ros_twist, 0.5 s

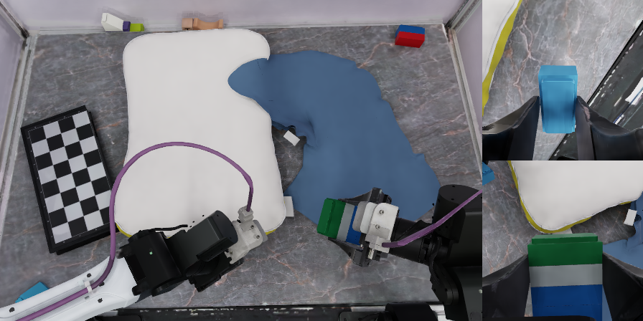R 186 -173 212, 38 84 -39, 92 -31 22, 63. L 124 49 89, 11 -40 -91, -88 -47 10, 31. Camera 57 -14 884, 34 1 -94, -2 -100 -1

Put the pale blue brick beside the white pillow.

right_twist: {linear: {x: 0.001, y: -0.001, z: 0.000}, angular: {x: 0.00, y: -0.01, z: 0.01}}
right_gripper: {position: 0.023}
left_twist: {linear: {x: -0.007, y: 0.012, z: -0.054}, angular: {x: 0.07, y: -0.03, z: -0.05}}
left_gripper: {position: 0.000}
